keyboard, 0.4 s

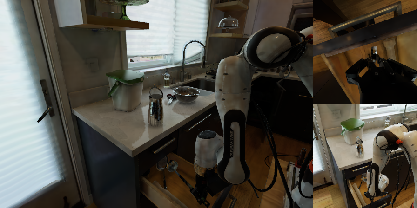R 218 679 509, 4 100 -5, -87 1 -50, 21. Camera 419, 0 37 93, 100 -1 0

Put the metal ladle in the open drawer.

> f14 x21
